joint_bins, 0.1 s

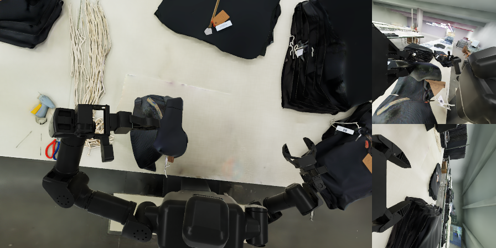R joints 8 -13 -58 -140 -3 56 78, 367 -441 200, 90 36 -26, 38 -92 2, 94. L joints -119 69 -88 -90 55 -40 -81, 383 192 478, 3 -86 -51, -30 47 -83, 10. Camera 371 90 1232, 3 0 -100, 7 -100 1

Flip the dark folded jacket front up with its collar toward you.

128 128 128 128 128 128 128 255 131 124 126 127 124 125 132 0
